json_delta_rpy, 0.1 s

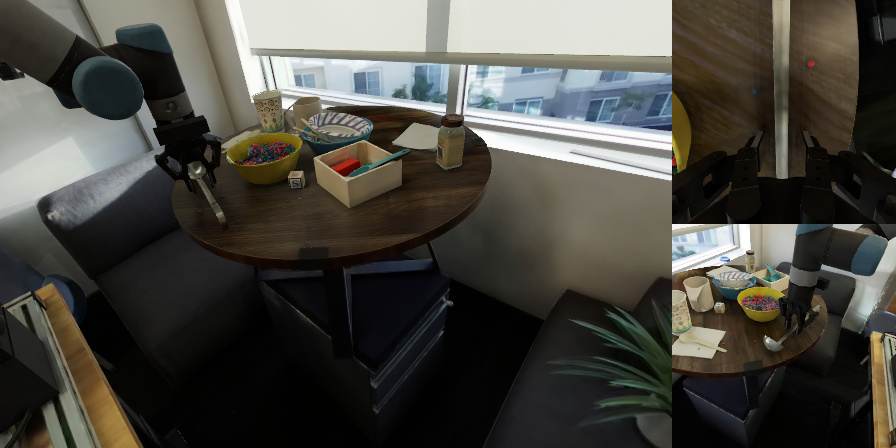R 454 100 31, 1 5 -100, -96 28 0, 34. Camera 220 -591 361, 53 60 -60, 68 -72 -11

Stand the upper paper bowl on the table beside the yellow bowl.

{"arm": {"position": {"x": 1.3, "y": -0.7, "z": 21.6}}}
